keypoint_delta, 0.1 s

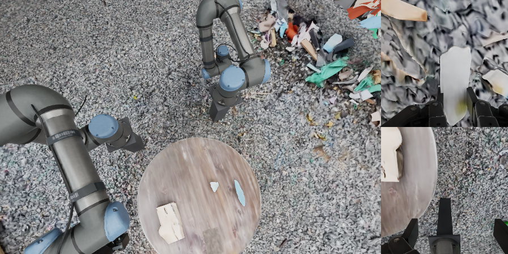R -282 803 -214, -7 98 20, -95 0 -31, 87. L 219 1538 816, 0 100 0, 75 0 -66, 29. Camera 1057, 0 97 23, 100 0 0

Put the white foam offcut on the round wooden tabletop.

R500500500500500500500500500 L526478520477499519522499483
